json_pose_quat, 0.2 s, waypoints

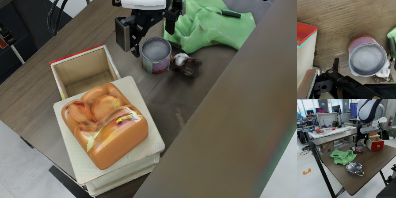R 678 66 70, 7 -2 -100, 16 99 -1, 88. Camera 923 -218 562, -30 33 -89, 74 68 0
{"arm": {"position": [0.678, 0.066, 0.070], "rotation": [0.037, 0.079, 0.996, -0.008], "gripper": 0.088}}

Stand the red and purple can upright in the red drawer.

{"arm": {"position": [0.685, 0.069, 0.056], "rotation": [0.050, 0.076, 0.996, -0.006]}}
